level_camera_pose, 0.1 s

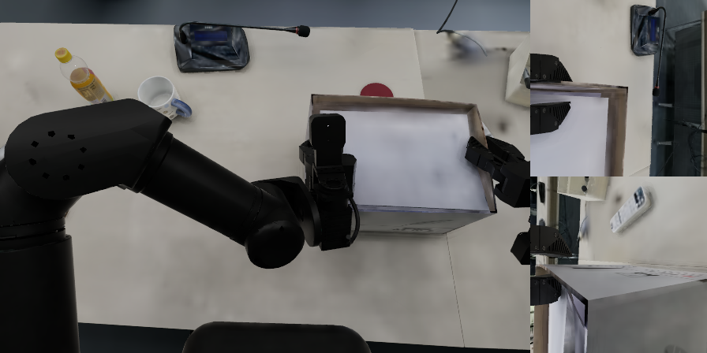R 405 646 292, -3 64 77, -100 0 -3, 24. L 87 647 293, -1 73 68, 100 0 2, 23. Camera 848, -3 94 34, 100 3 0
R601662323497564577400500497024 L522662323499573568600500502023

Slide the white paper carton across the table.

R606661325501563578400502499020 L526660323501572569600498500021
